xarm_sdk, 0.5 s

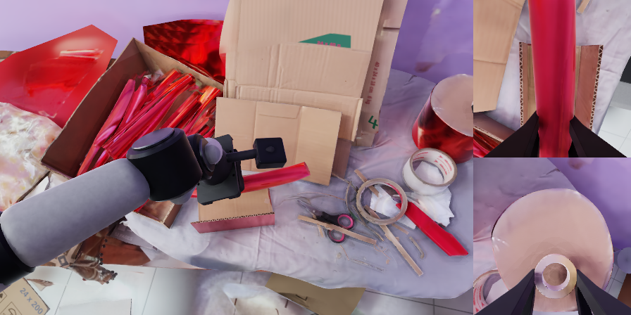R 617 -351 145, 49 8 -87, 31 -95 9, 34. L 462 82 120, 5 -22 -97, -98 -21 0, 20. Camera 260 3 664, 42 13 -90, 8 -99 -10
right.set_servo_cartesian([617.2, -350.6, 145.4, 174.2, -29.4, 21.1])
right.set_gripper_position(326)
left.set_servo_cartesian([461.8, 81.5, 119.9, 179.9, -12.9, -77.8])
left.set_gripper_position(190)

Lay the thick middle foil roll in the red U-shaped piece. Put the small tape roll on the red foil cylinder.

right.set_servo_cartesian([620.9, -351.2, 149.6, 174.3, -29.9, 21.0])
right.set_gripper_position(233)
left.set_servo_cartesian([463.2, 79.9, 120.4, 180.1, -12.8, -78.1])
left.set_gripper_position(140)
